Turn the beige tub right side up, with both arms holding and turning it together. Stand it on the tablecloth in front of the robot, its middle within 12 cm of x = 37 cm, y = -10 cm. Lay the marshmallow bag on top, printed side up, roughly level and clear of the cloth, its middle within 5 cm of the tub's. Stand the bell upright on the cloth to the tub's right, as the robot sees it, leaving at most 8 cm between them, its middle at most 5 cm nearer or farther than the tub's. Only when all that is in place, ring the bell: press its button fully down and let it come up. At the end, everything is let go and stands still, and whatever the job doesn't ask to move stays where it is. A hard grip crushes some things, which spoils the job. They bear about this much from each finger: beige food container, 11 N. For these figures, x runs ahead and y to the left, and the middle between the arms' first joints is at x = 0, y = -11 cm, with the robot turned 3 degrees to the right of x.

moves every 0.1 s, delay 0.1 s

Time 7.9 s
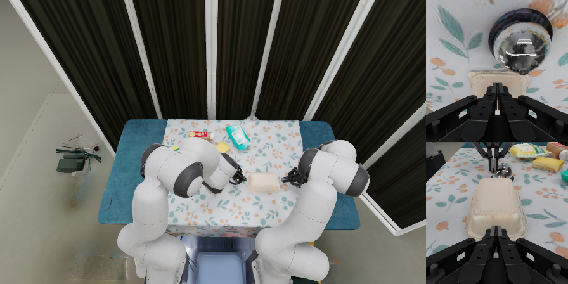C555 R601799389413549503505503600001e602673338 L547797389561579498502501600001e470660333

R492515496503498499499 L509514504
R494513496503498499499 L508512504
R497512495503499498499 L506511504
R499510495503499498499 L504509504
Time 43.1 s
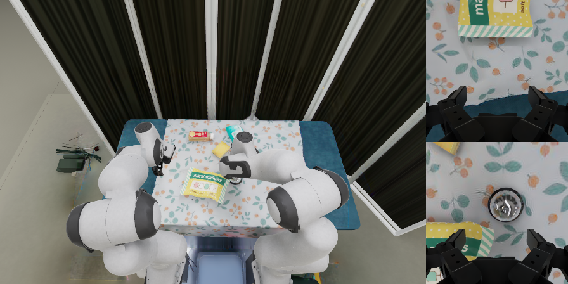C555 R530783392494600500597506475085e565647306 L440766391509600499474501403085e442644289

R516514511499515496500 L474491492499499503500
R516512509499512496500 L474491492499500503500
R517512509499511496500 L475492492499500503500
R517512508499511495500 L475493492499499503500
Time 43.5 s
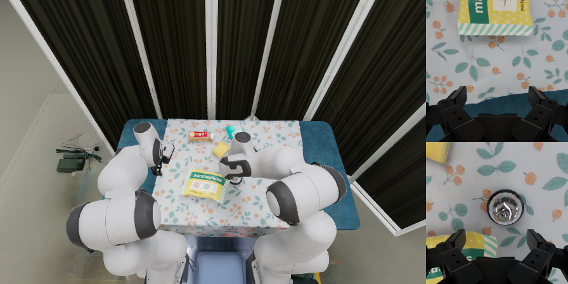C555 R530785394495600500593505463085e566648310 L439766391509600499474501403085e442644289

R517513508499512495500 L475494492499499503500
R516514508499512495500 L475495492499499503500
R514512507500509496500 L475495492499499503500
R514509506500506497500 L476495492499500503500
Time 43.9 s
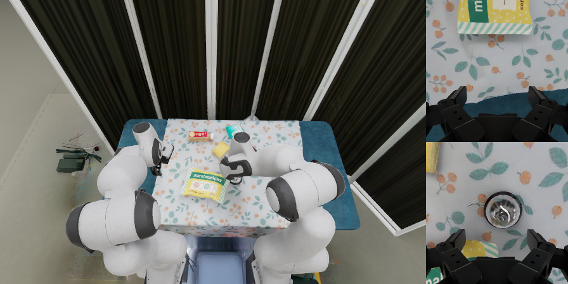C555 R531788395497600500588502453085e566649312 L438766391510600499475501403085e442644289

R514506505500503497500 L477495492499500503500
R515504504500502497500 L477495492499499503500
R515503504500501497500 L481495493
R515503504500501497500 L488495495
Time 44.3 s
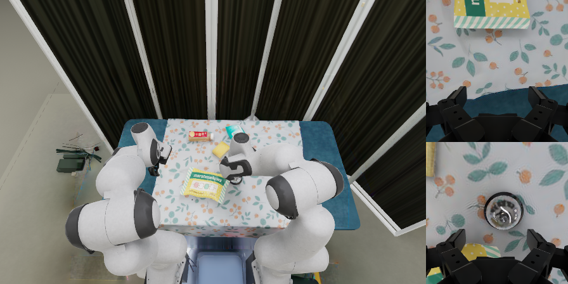C555 R531789395497600500587502450085e566650314 L434767390508600498475500403085e442644288

R513503503499501497500 L496495497
R508503502 L501496499
R504502500 L502498499
L502500500
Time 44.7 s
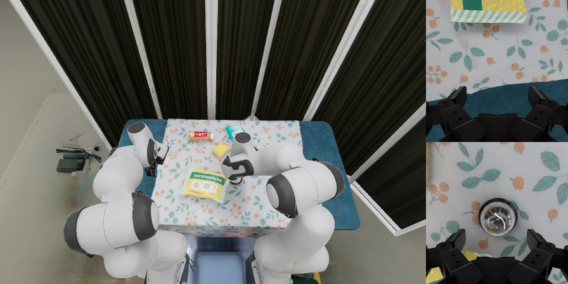C555 R535790396499600500586501449085e567650315 L432765389507600498475500403085e441644287

L502502500
L502502500
L502502500
L502502500
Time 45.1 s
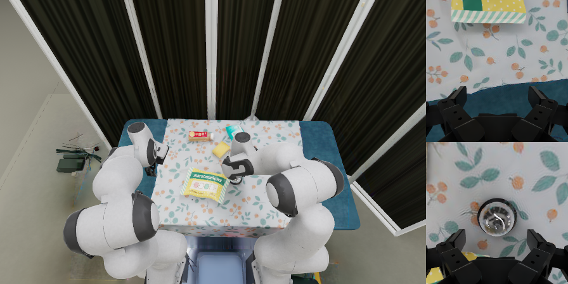C555 R535790396500600499586500449085e567650315 L432765389507600498475500403085e441644287

L502502500
L502502500
L502502500
L501502500
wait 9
R501512500
R502522500
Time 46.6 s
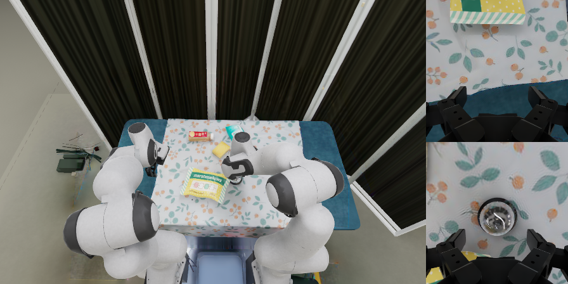C555 R535790396500600499586499449085e567651316 L433765389507600498475500403085e441644287

R502531500
R501532501
R501532502
R500528503
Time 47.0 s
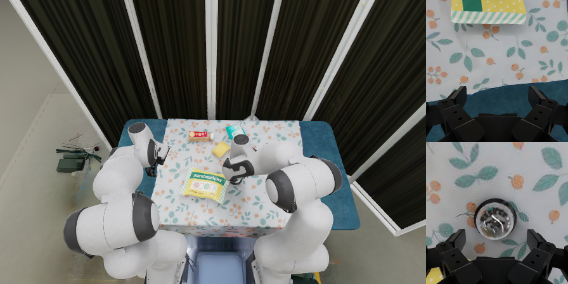C555 R535795396501600499586498449085e567652319 L433765389507600498475500403085e441644287

R499524504
R499520505
R498517505
R499514506
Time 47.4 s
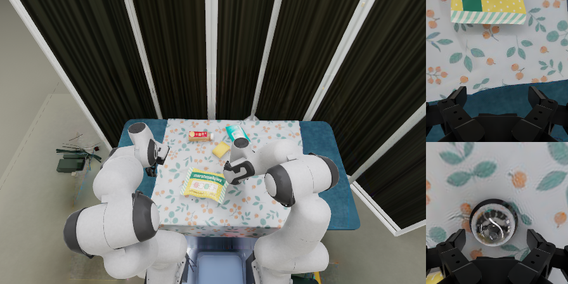C555 R535801395501600498586498449085e567655324 L433765389507600498475500403085e441644287

R499514506
R499515507
R499515507
R498513507
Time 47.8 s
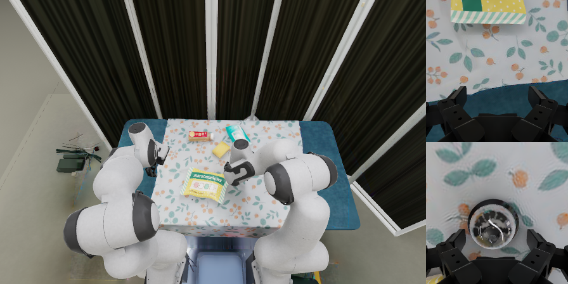C555 R536803395501600498586498449085e567655325 L433765389507600498475500403085e441644287

R498511507
R498509507
R499507507
R499507507
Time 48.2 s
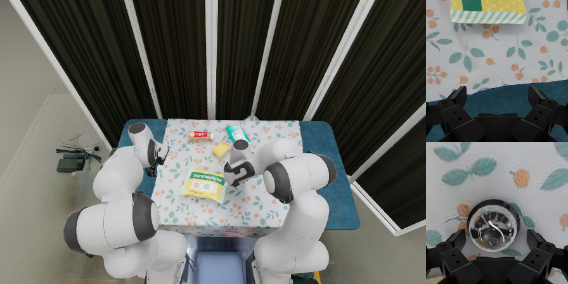C555 R535804395501600498586498449085e567656326 L432765389507600498475500403085e441644287

R499506505
R499505503
R499503502
hold
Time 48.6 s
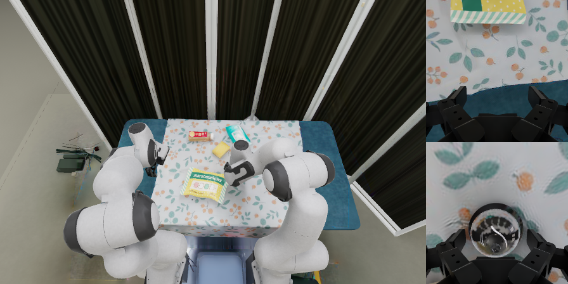C555 R535806396500600499586500449085e567657328 L433765389507600498475500403085e441644287

hold
R501498500
R501498499
R501498499
R501498499
R501498499
R501498499
R501498499
R501498499
R501498499501499500460
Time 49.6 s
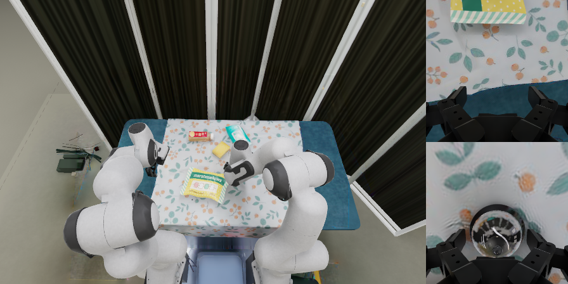C555 R535807397500600499586500449085e567658329 L433765389507600498475500403085e441644287

R501498499501499500460
R501498499500500500460
R501499498500500500460
R501500497500500500460
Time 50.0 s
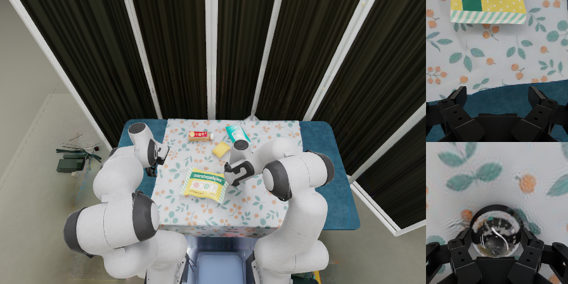C555 R535806397500600500586500449066e567658328 L433765389507600498475500403085e441644287

R501500497500500500460
R501500498500500500460
hold
hold
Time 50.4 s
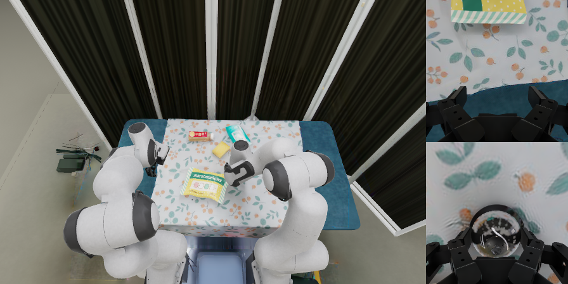C555 R535806396500600500586500450066e567657327 L432765389507600498475500403085e441644287

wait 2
R508487498500505500490
R516475497500511500490
R520474494500518500490
R521476489499523500490
R517483484498525501490
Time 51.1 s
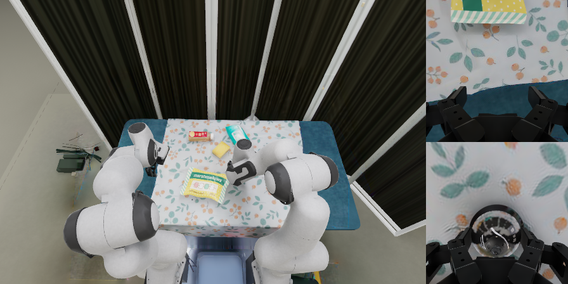C555 R540801397501600502579500439066e568654323 L432765389507600498475500403085e441644287

R512490481498526501490
R509495481498527501490
R506497482498527501490
R503498483498527502490
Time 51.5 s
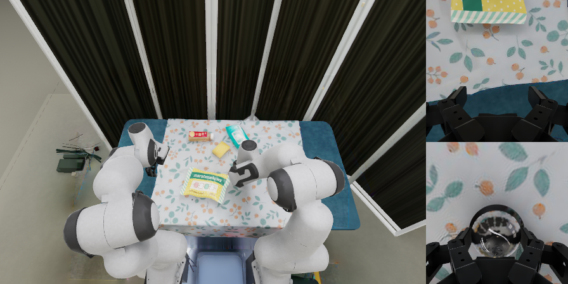C555 R544799392501600501563500423066e568652318 L432765389507600498475500403085e441644287

R499498484499527502490
R496499485499527502490
R494500484500527502490
R491501484500526502490
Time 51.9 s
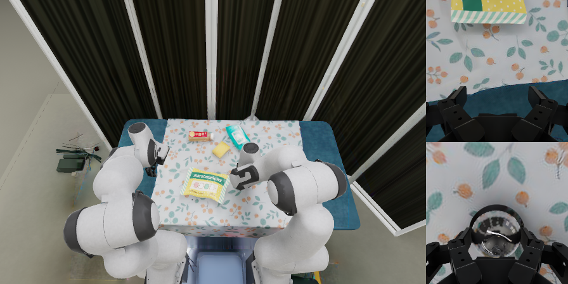C555 R546799388501600500541499409066e568650315 L432765389507600498475500403085e441644287

R489502483500526502490
R486506483500525502490
R484508485500523502490
R484509487499519502490
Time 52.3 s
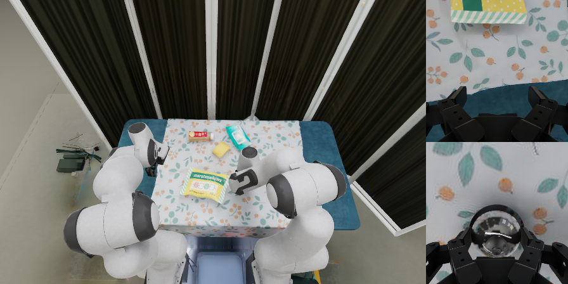C555 R543800383501600500517500401066e567650313 L432765389507600498475500403085e441644287

R488506492499513501490
R491508496499509501490
R493509500499506501490
R493512500499505501490
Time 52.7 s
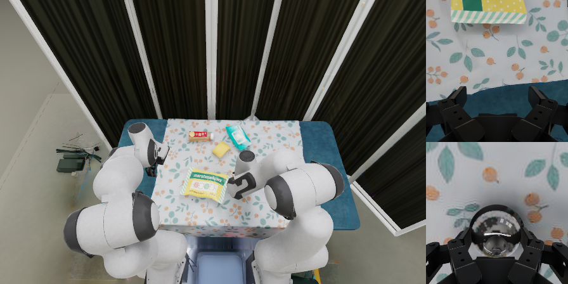C555 R540801380501600500504500400066e565650313 L432765389507600498475500403085e441644287

R493514500499504501490
R492516500499503501490
R492518501
R494515502
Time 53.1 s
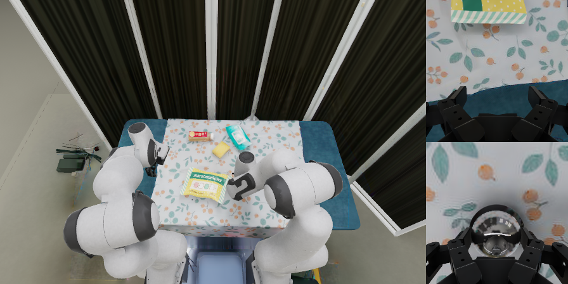C555 R540803379500600501501501400066e565650314 L432765389507600498475500403085e441644287

R495513503
R496510503
R496508504
R496507504
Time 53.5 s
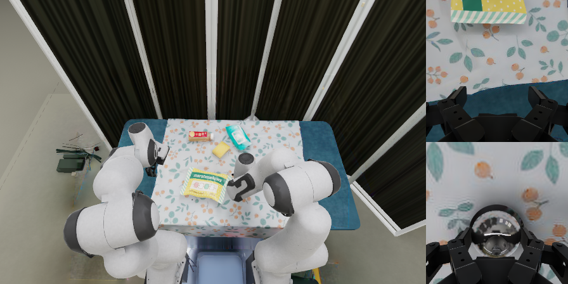C555 R539805378500600500500500400066e565651316 L432765389507600498475500403085e441644287

R495507504
R496507504
R496506505
R497504505
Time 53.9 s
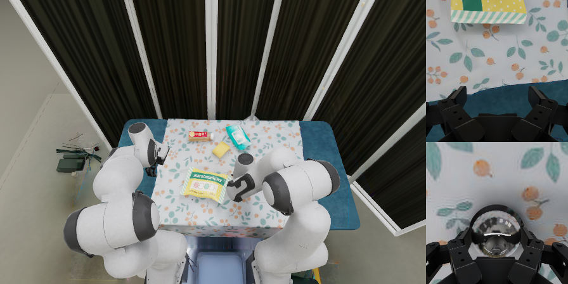C555 R539806378500600500500500400066e564651317 L432765389507600498475500403085e441644287

R499502504
R500500502
hold
hold
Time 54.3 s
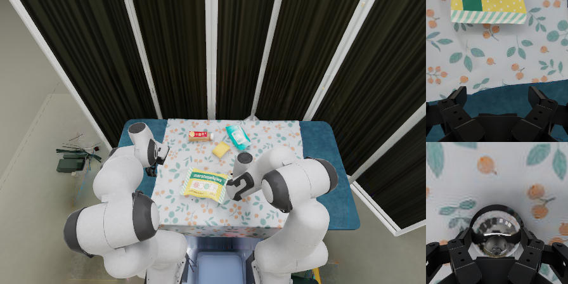C555 R538806380500600500500500400066e564652319 L432765389507600498475500403085e441644287

hold
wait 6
R501500498500500500519
R501500498500500500519
R501500499500500500519
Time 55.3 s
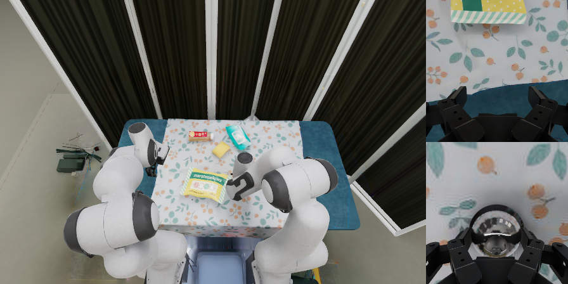C555 R538806380500600500500500400071e564652319 L432765389507600498475500403085e441644287

R501500499500500500514
hold
hold
hold
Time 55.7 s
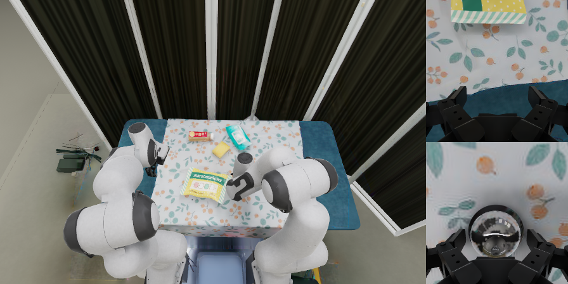C555 R538807380500600500500500400085e564652318 L432765389507600498475500403085e441644287

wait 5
R500485500
R499470501
R498456502
R497445502
R497454501
R497467499
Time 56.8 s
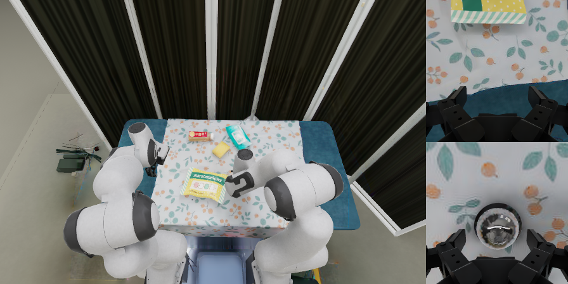C555 R538798381501600500499500400085e565649312 L432765389507600498475500403085e441644287

R497483497499499502460
R497494494498500502460
R497499494498500502460
R497500494498499502460
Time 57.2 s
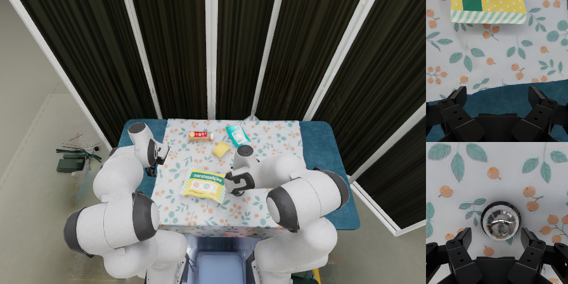C555 R538792381502600501499501400055e565647305 L432765389507600498475500403085e441644287

R497499496499499502460
R497498498499500502460
R499497500500500501470
R500497500500500500485
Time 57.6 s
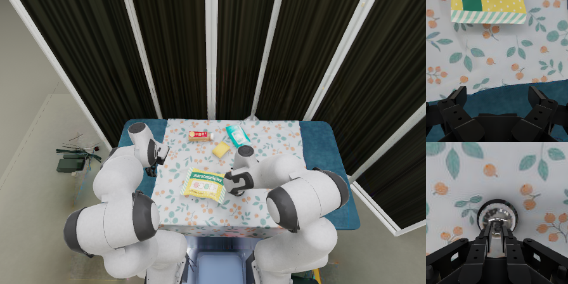C555 R538793380500600500500500400009e565647305 L432765389507600498475500403085e441644287

R500497501
R500497501
R500498501
hold
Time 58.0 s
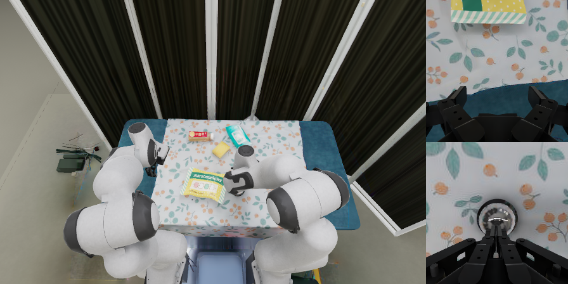C555 R538792380500600500500500400001e565647304 L432765389507600498475500403085e441644287

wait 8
R499504501
R499507501
R499510501
R499513500
R500515500
R500517500
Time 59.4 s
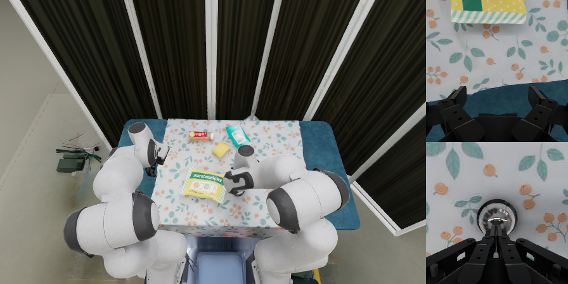C555 R538792380500600499500499400001e565647304 L432765389507600498475500403085e441644287

R500518501
R500519502
R501516502
R501516502
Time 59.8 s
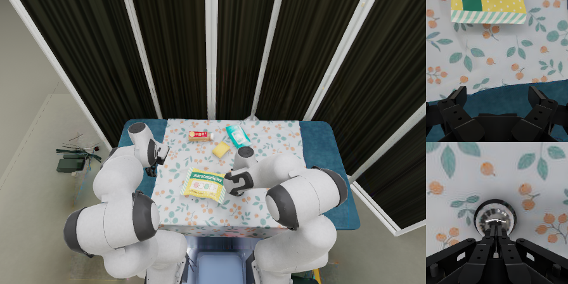C555 R537795379500600498500498400001e565647306 L432765389507600498475500403085e441644287

R501518502
R501517502
R501516501
R501516501
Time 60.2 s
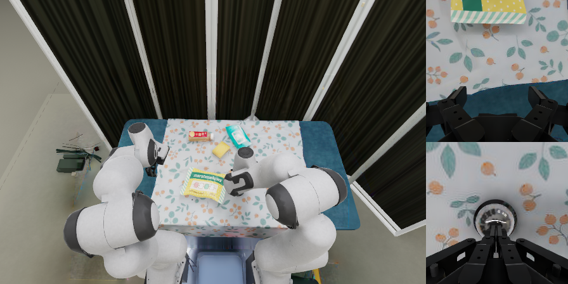C555 R537795379500600499501499400001e565648307 L432765389507600498475500403085e441644287

R501516501
R501516501
R501516501
R501516501
R501516501
R501516501
R501516501
R501516501
R501516501
R501516501
R501516501
R501518501
R501519501
R500500500
R500480500
R500460500501501500540
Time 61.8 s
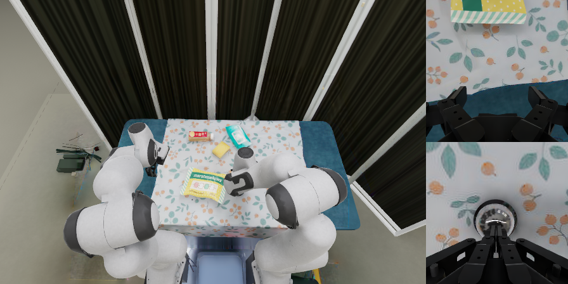C555 R537795379500600499500499400001e565647304 L432765389507600498475500403085e441644287

R500442500501501500540
R500430500501500500540
R500425500502500501540
R499446499502499501540
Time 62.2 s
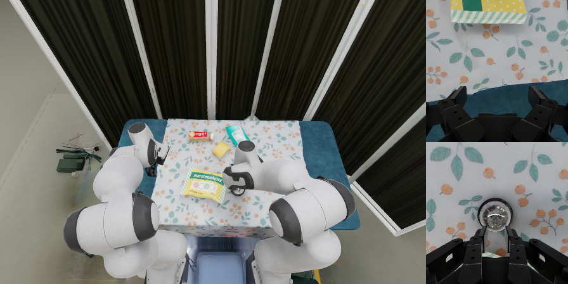C555 R538781380501600498499498400032e565645295 L432765389507600498475500403085e441644287

R498469498502499501540
R497490498500499501536
R496502498499499502524
R497506498499500502512
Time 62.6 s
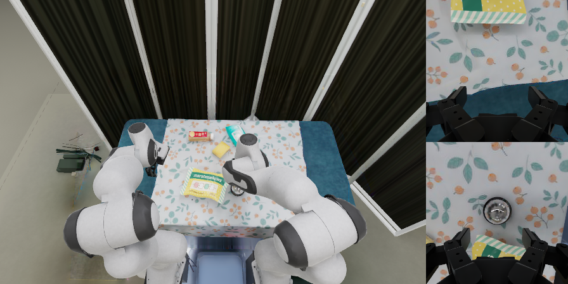C555 R538769380501600501499501400084e566644282 L432765389507600498475500403085e441644287

R497506499
R497505500
R497504501
R498503503
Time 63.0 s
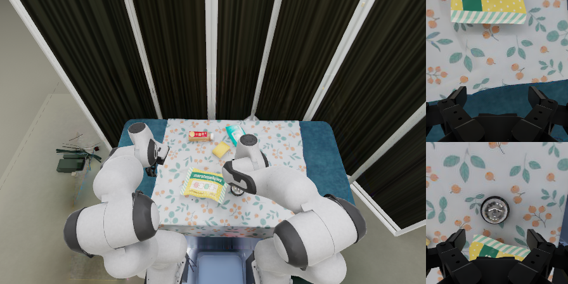C555 R538770378500600499499499400085e566644283 L432765389507600498475500403085e441644287

R499501503
R500500503
hold
hold
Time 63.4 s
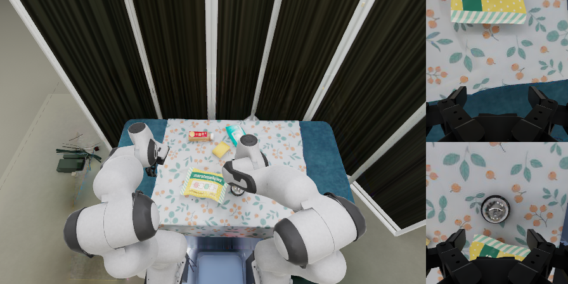C555 R538771379500600500499500400085e566644284 L432765389507600498475500403085e441644287

hold
hold
hold
hold
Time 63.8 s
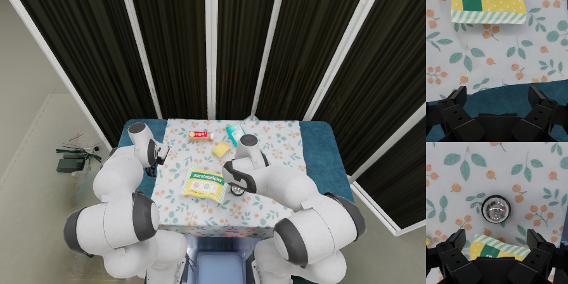C555 R537771379500600500499500400085e566644284 L433765389507600498475500403085e441644287

hold
hold
hold
hold
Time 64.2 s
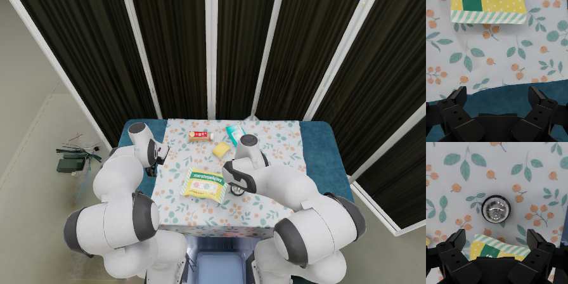C555 R537771379500600500499500400085e566644284 L433765389507600498475500403085e441644287

hold
hold
hold
hold
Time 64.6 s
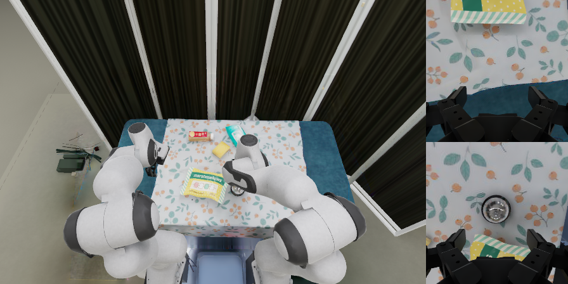C555 R537771379500600500499500400085e566644284 L433765389507600498475500403085e441644287

done
